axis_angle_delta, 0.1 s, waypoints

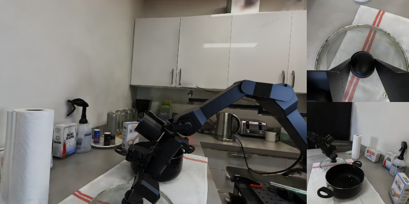R 538 119 70, 52 12 -84, 21 -98 -1, 41. Camera 414 505 337, 21 -98 -2, -97 -22 7

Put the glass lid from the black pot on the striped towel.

position: 0.0 0.0 -0.2; rotation: 0.89 -0.20 0.41 0.2; gripper: 0.0
